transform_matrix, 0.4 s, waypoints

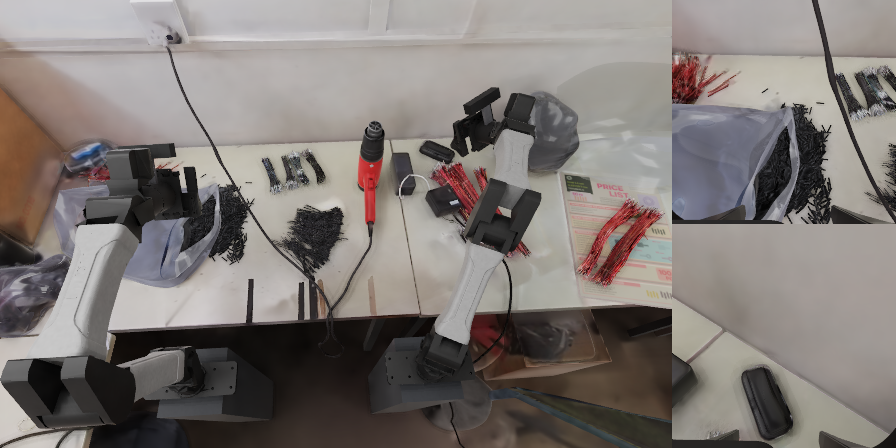R 589 -456 115, 76 33 -56, 49 -86 15, 70. L 331 270 216, 71 0 -70, 1 -100 1, 74. Camera -109 -43 877, 50 -3 -87, -6 -100 1
right matrix: 0.431 0.490 0.757 0.589 0.389 -0.859 0.334 -0.456 0.814 0.150 -0.561 0.115; gripper: 0.070
left matrix: 0.702 0.013 0.712 0.331 0.019 -1.000 0.000 0.270 0.712 0.013 -0.703 0.216; gripper: 0.074

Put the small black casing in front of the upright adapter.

right matrix: 0.405 0.555 0.726 0.604 0.413 -0.820 0.397 -0.439 0.816 0.139 -0.561 0.096; gripper: 0.071
left matrix: 0.703 0.013 0.711 0.331 0.020 -1.000 -0.001 0.270 0.711 0.015 -0.703 0.216
